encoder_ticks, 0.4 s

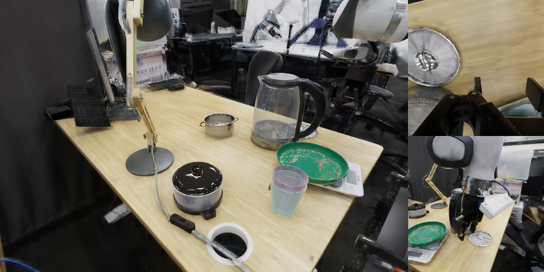R joints 6 19 -40 -137 38 140 -145, 396 -250 107, 3 19 -98, -98 19 0, 58. Camera 209 526 406, 66 -58 -49, -67 -74 -2
2121,2266,1590,491,2476,3641,397,58

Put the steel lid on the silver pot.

2041,2408,1673,664,2521,3570,337,53
